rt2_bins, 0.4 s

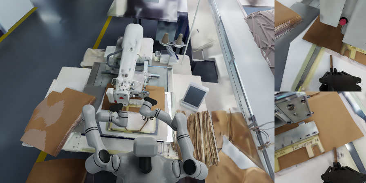R 414 -20 20, 24 -10 -97, -37 -93 0, 7. L 394 212 24, 41 20 -89, 44 -90 0, 7. Camera -147 42 1201, 57 3 -82, 8 -100 1

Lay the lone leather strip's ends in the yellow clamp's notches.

0 130 147 128 127 128 176 255 139 113 128 129 129 69 255
